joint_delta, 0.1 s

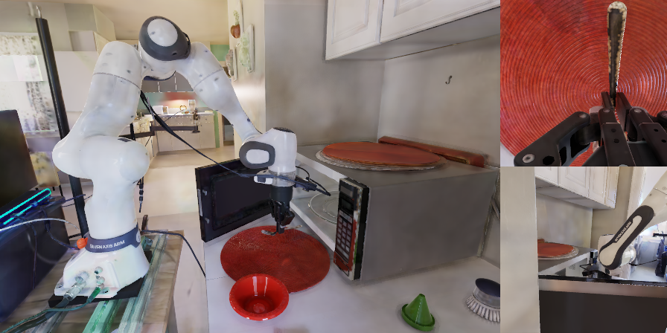R joints 60 25 -46 -135 36 147 151, 488 94 86, 0 0 -100, 29 -96 0, 11. Camera 276 -637 526, 15 95 -27, 99 -16 -2

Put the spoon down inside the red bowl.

R498502501503502500498489
